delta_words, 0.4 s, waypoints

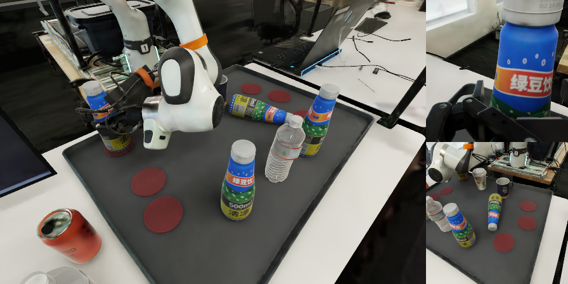R -308 351 462, -93 23 30, 30 0 95, 88. Camera 477, -1 71 71, 100 1 0

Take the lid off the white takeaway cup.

R right 74 up 23 near 17 tipnear 4 cw 3 tipright 5 open 1
